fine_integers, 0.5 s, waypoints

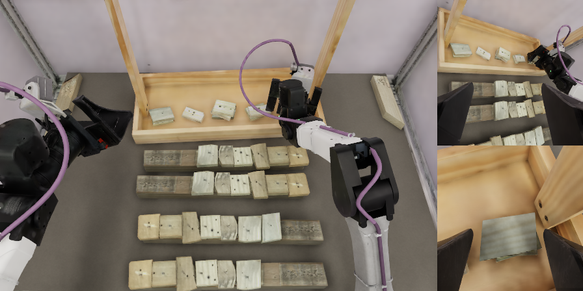R 623 -206 51, 87 -22 -43, -25 -97 0, 88. L 355 225 336, 93 -30 -20, -13 -81 57, 88. Camera -20 6 875, 51 1 -86, 1 -100 -1
62329,-20605,5136,25332,-3254,15941,8780,35506,22543,33568,20464,3296,15114,8780

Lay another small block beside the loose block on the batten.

62331,-20634,5137,25330,-3238,15937,2482,35508,22541,33597,20456,3292,15123,8780
